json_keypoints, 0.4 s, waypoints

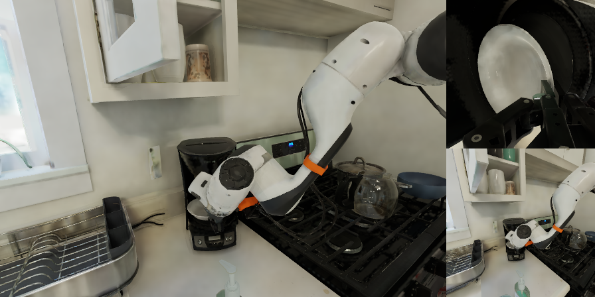R 645 396 86, 71 -17 -68, -66 16 -73, 5. Camera 60 682 465, 84 -49 -23, -51 -86 -4
{"arm": {"points": [559.4, 416.7, 167.3, 653.4, 394.2, 95.0, 636.6, 398.3, 76.4]}}

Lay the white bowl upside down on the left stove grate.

{"arm": {"points": [551.1, 413.7, 187.3, 643.2, 389.9, 113.5, 630.1, 393.2, 98.8]}}
